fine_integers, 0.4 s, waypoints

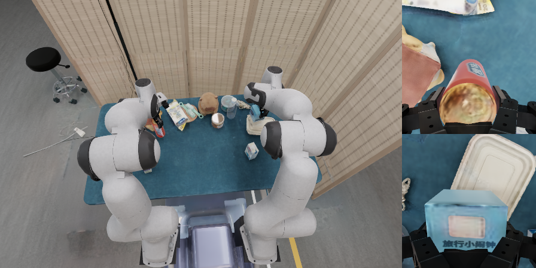R 632 -322 163, -1 0 -100, -96 -26 1, 68. L 562 283 171, 0 0 -100, -79 -62 0, 54. Camera -99 38 1171, 50 -1 -87, -2 -100 0
63237,-32186,16317,24951,-19021,-87,6824,56241,28319,17053,28229,-13736,-41,5370

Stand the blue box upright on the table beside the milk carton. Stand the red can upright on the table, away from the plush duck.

53497,-35569,15781,28635,-12824,-21,2852,48949,24778,16770,30575,-7212,12,1355
